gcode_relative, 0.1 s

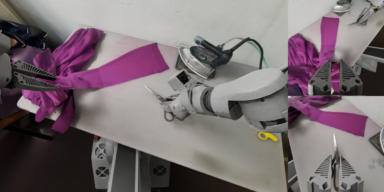R 251 -174 72, 32 27 -91, 64 -77 0, 30. L 294 243 169, 17 -38 -91, -91 -42 0, 35. Base. Camera 75 -72 552, 39 -2 -92, -2 -100 2

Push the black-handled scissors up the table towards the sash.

T1 G91 G1 X0.8 Y1.1 Z-5.3 A0.0 B0.0 C0.0 S0.0
T2 G91 G1 X0.0 Y0.0 Z0.0 A0.0 B0.0 C0.0 S35.9
